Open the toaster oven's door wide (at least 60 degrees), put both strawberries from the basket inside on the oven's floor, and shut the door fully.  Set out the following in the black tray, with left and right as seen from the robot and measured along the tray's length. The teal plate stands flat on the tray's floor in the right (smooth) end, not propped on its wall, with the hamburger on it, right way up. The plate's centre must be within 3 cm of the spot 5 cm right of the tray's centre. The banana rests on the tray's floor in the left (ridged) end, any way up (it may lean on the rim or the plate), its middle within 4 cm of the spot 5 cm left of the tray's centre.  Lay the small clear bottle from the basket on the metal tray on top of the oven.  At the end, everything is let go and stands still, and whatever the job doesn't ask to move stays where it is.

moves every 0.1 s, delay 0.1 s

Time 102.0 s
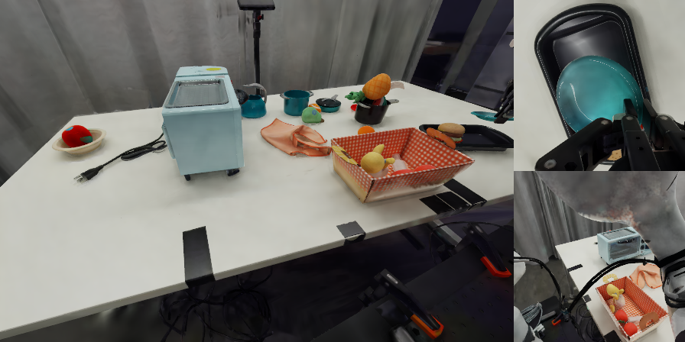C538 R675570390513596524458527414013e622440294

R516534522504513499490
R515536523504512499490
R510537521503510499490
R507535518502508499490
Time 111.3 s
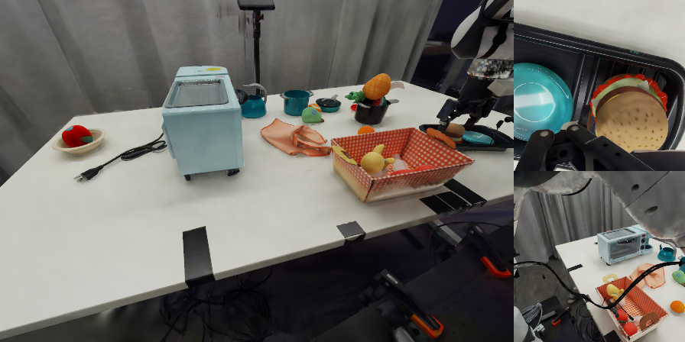C538 R658585402500600498401500488088e615453314

R504506508502498500500
R504506508502498500500
R504506507
R504505506
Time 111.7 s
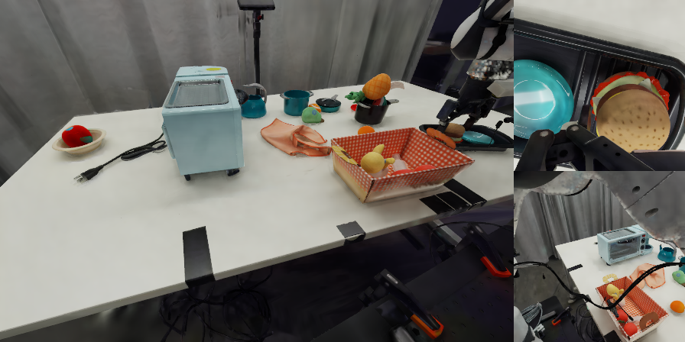C538 R658586402500600499401500487088e616454314

R502503505
R501501504
R500499502
hold
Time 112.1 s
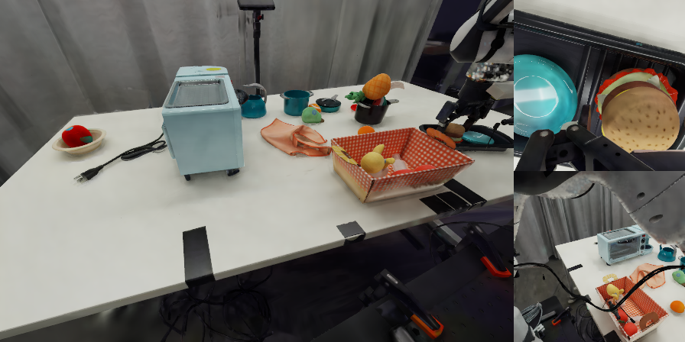C538 R659587404500600500401500486088e617455315

hold
R499499498
R499499498
R499499498
R499499498
R499499498
R499499498
R499499498
R499499498500500500460
R499499498500500500460
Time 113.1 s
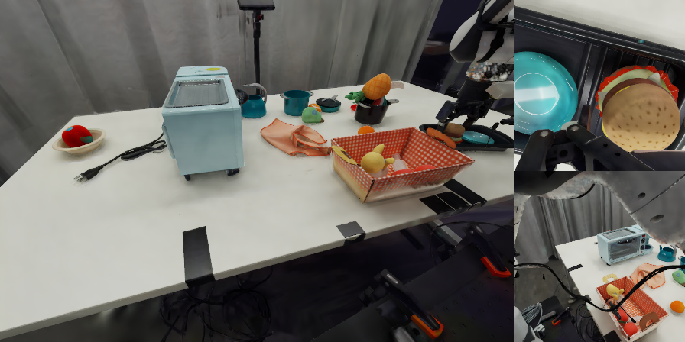C538 R659587404500600500401500486086e617455315

R499499498500500500460
R499499498500500500460
R499500498500500500460
R499500498500500500460
